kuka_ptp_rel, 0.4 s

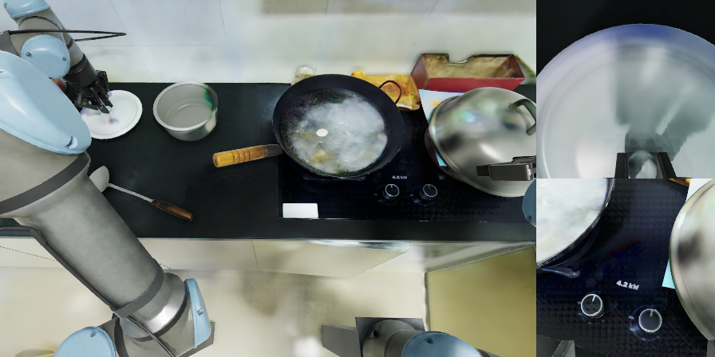R joints -108 -65 -128 -56 110 -29, 356 -461 258, 46 21 -86, 27 -96 -9, 87. L joints -61 -120 -84 -67 90 -51, 647 502 95, 0 1 -100, 98 -18 0, 21. Camera 81 -9 741, 45 1 -89, 1 -100 -1

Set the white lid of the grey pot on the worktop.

R: GRIP(87.4)
L: PTP_REL {A1 0.05, A2 -1.26, A3 -1.55, A4 2.81, A5 0.00, A6 0.05}
L: GRIP(0.0)
